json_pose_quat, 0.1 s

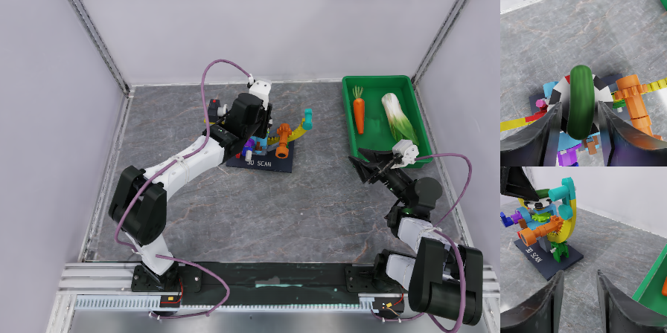R 295 -234 202, 75 64 15, 65 -76 0, 33. L 424 33 193, 82 -32 -47, -36 -93 0, 37. Camera -149 24 948, 48 4 -88, 1 -100 -4
{"right": {"position": [0.295, -0.234, 0.202], "rotation": [0.262, -0.613, -0.225, -0.711], "gripper": 0.033}, "left": {"position": [0.424, 0.033, 0.193], "rotation": [0.093, 0.843, -0.159, 0.505], "gripper": 0.037}}

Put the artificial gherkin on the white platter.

{"left": {"rotation": [0.094, 0.844, -0.157, 0.504], "gripper": 0.047}}
